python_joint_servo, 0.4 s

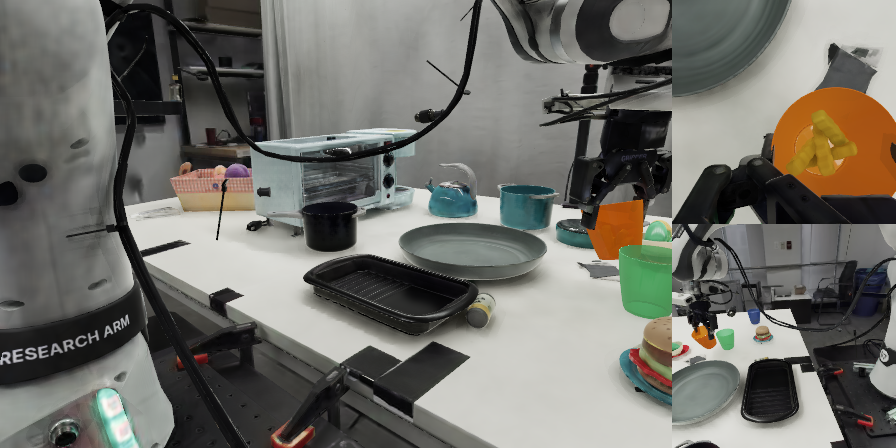R joints -8 34 -15 -97 21 131 88, 647 -229 98, 8 10 -99, 84 -54 1, 77. Camera -60 -392 279, 66 70 -26, 72 -69 -4
arm.servo_j([-0.147, 0.589, -0.263, -1.690, 0.372, 2.280, 1.540])
arm.gripper.move(0.077)

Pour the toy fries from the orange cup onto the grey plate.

arm.servo_j([-0.155, 0.555, -0.254, -1.709, 0.361, 2.261, 1.559])
arm.gripper.move(0.038)
